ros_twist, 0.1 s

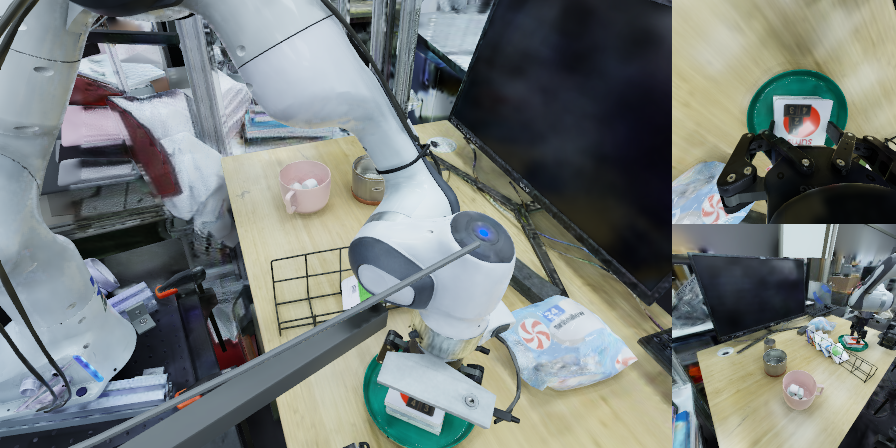R 460 -294 36, -4 5 -100, -64 76 6, 87. Camera 202 -527 667, 33 68 -66, 90 -43 0

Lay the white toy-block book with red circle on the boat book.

twist: {linear: {x: 0.000, y: 0.001, z: 0.003}, angular: {x: 0.00, y: 0.00, z: 0.00}}
gripper: {position: 0.075}
